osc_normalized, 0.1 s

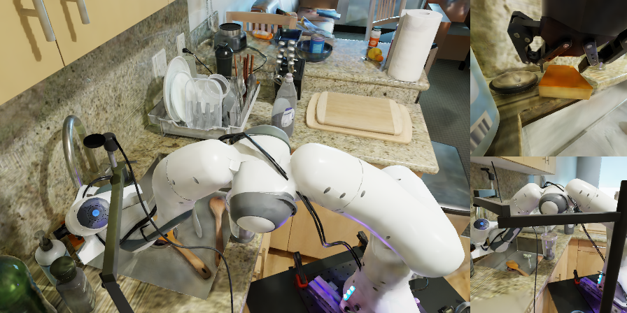R 471 739 170, 63 34 -69, 48 -88 0, 83. Camera -304 493 961, 73 -26 -63, -33 -94 0

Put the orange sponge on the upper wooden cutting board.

[0.001, 0.000, 0.003, 0.000, 0.000, 0.000, 0.02]
